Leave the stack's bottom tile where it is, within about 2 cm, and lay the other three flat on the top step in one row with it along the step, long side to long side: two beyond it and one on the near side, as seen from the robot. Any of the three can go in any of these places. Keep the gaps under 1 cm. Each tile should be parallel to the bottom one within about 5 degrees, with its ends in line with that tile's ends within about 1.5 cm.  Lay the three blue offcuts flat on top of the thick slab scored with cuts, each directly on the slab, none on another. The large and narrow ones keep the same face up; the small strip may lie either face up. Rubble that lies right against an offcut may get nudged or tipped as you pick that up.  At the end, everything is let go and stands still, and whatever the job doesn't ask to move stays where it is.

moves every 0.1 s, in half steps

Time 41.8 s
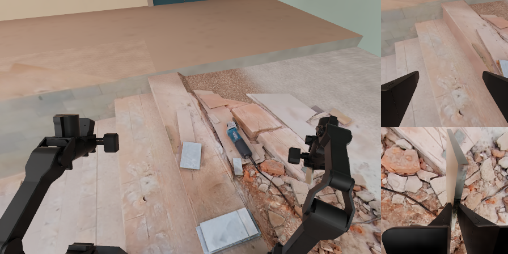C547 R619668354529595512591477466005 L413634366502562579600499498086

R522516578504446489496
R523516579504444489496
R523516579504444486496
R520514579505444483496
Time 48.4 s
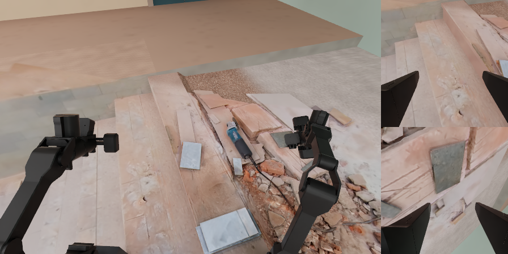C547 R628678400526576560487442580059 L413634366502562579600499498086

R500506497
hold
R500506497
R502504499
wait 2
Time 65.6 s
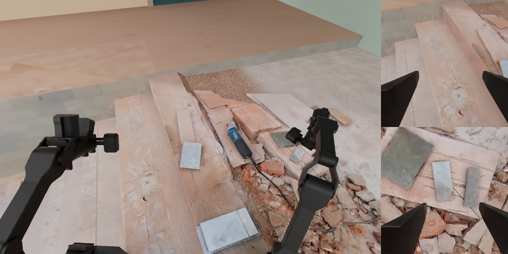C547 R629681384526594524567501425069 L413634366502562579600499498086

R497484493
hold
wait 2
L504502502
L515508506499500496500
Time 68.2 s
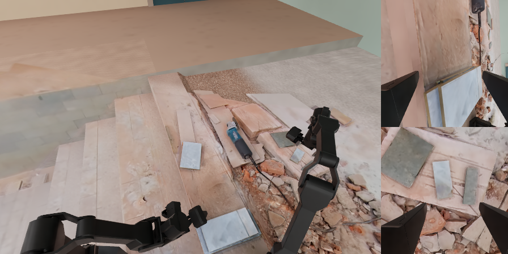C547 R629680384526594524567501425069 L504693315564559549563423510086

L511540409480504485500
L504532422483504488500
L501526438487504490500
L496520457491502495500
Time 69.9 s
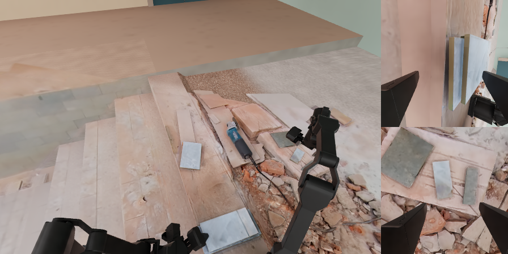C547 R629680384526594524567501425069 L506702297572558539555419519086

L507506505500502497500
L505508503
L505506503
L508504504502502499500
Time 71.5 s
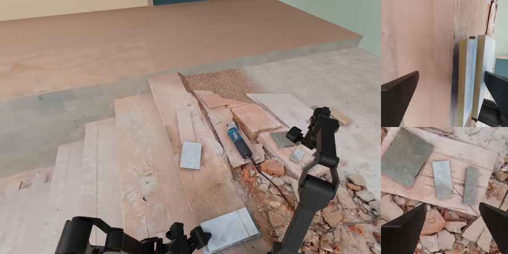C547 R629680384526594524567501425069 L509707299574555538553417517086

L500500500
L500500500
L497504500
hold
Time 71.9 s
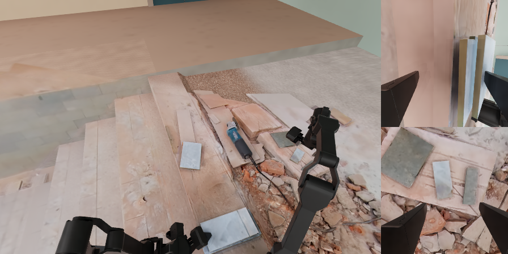C547 R629680384526594524567501425069 L509707299574555538553417517086

L500506500
L500512500
L489510496
L475508492
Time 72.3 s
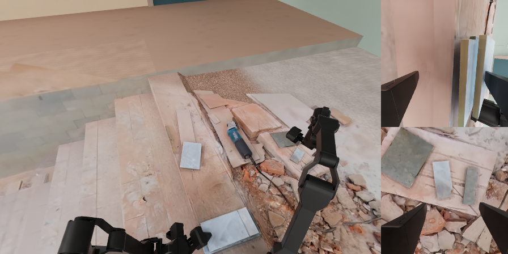C547 R629680384526594524567501425069 L509707299575554538552416517087

L466508489
L468506489
L470506491
L467508491
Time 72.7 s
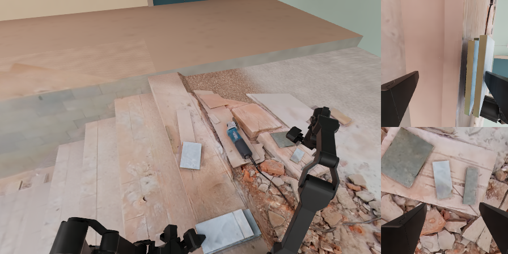C547 R629680384526594524567501425069 L503707297575554538551416517087

L467506491
L468506489
L468506489
L467508491
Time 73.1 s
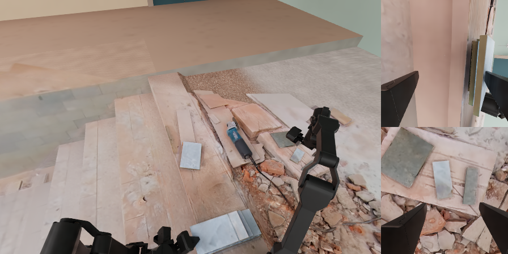C547 R629680384526594524567501425069 L497707295575554538552416517087

L479498494
L490488498
L519454508502500490483
L544428516507500477483
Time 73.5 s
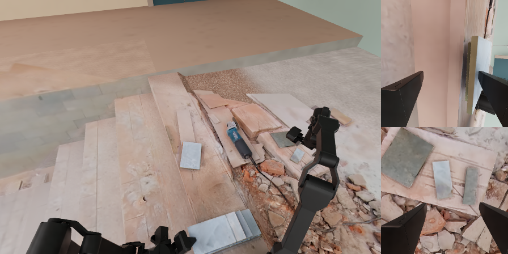C547 R629680384526594524567501425069 L497702295576552539550415516069

L536446512505500481500
L513480503502500493506
hold
hold
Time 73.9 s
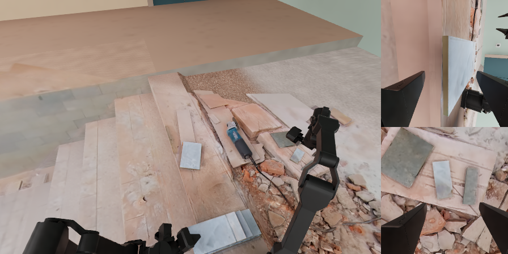C547 R629680384526594524567501425069 L500698296579547540545412514070

hold
hold
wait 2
L504500505500504500460
L505500506500506500460
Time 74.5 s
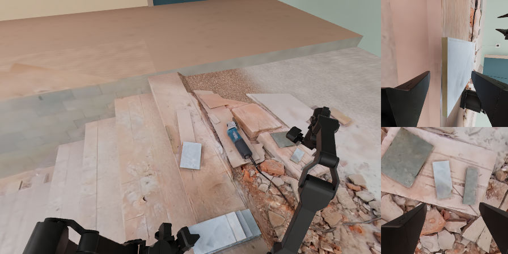C547 R629680384526594524567501425069 L501698297579547539545412514045

L504500505500504500460
L502502499500502500466
L501498502500500500486
L498502501500500500489
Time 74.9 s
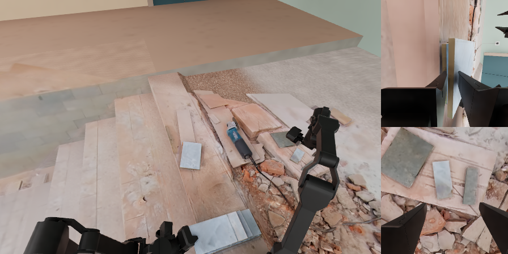C547 R629680384526594524567501425069 L501697297580546538545412513011

L500502500500502500490
L499504498498502501490
L504468499
L508434501
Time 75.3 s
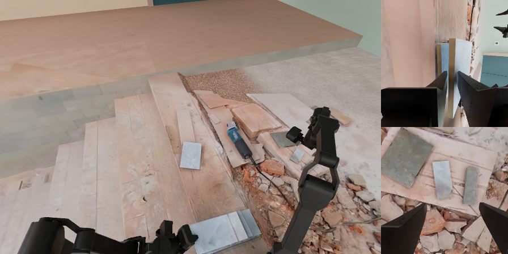C547 R629680384526594524567501425069 L502694297580547537545412514010

L515426503
L519434505
L521440504502500499493
L521440506502500499494
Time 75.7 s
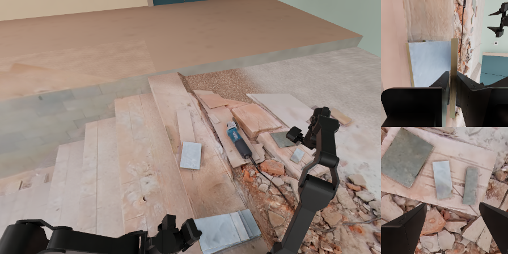C547 R629680384526594524567501425069 L505683298580547537546412514006

L513428503500500497495
L503414500
L500442500
L501474502
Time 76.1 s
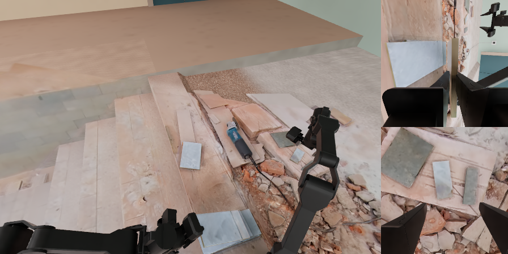C547 R629680384526594524567501425069 L506670298580548537546412513004

L501494502
L501494502
L504492502
L503494500
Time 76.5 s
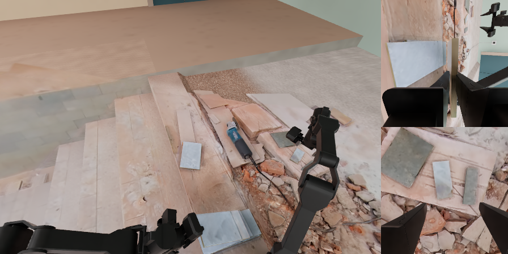C547 R629680384526594524567501425069 L506670298580547537546412513004

L503494500
hold
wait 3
L505500509
L514504537500500503496
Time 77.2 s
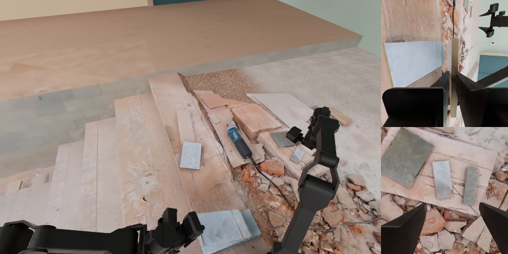C547 R629680384526594524567501425069 L507670300580547537546412514004

L527508575
L530516614501500504496
L525520639
L510520659
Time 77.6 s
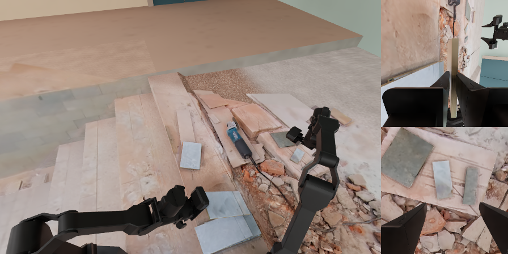C547 R629680384526594524567501425069 L512673319579549537547413515004

L492526663
L481526649502502499496
L473522619503500497496
L479514573
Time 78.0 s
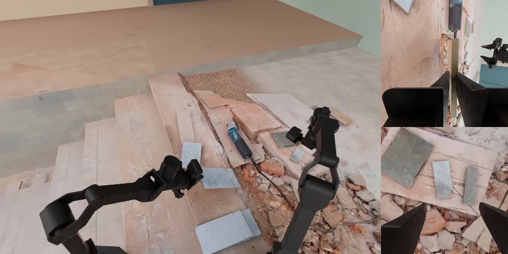C547 R629680384526594524567501425069 L508678350579548538546412515004

L491508528
L501502504
hold
hold
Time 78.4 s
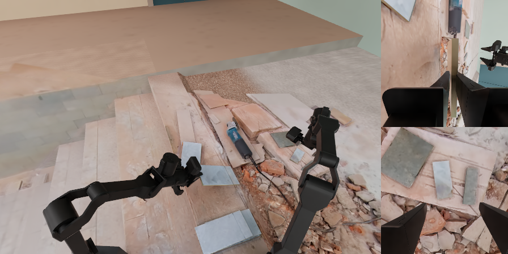C547 R629680384526594524567501425069 L508678352580548537545412515004

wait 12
L496512501500500500506
L493524503
L491532502
L496526501
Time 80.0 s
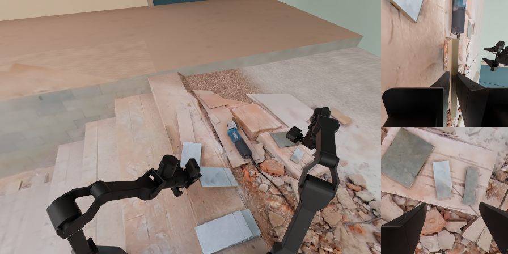C547 R629680384526594524567501425069 L507683353580548537545412515004

L493524498
L489526499
L487530497500500503500
L486532496
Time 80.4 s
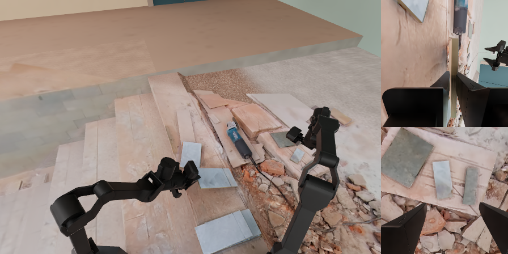C547 R629680384526594524567501425069 L505686352580546538544412514004

L486534496
L485538494498500504500
L485538494498500507500
L488534494
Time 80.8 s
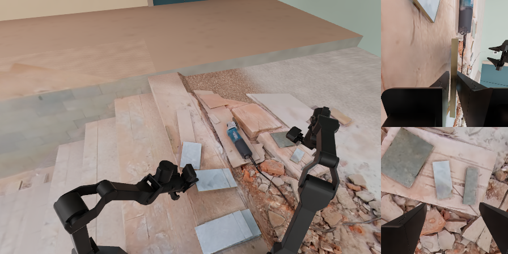C547 R629680384526594524567501425069 L503690352580547537545412514005

L488536494498500507500
L488540494496500508500
L486542496496498511500
L487540497496498511506
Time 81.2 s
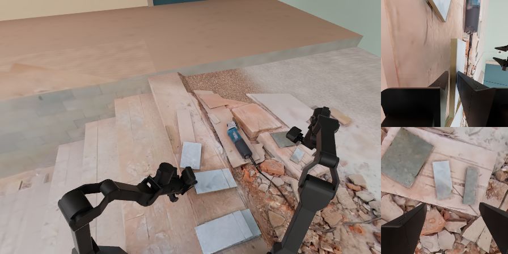C547 R629680384526594524567501425069 L502695351579550537548414514007

L489540496496500511500
L489540496496500511500
L492542496495500509500
L493530498496498508514
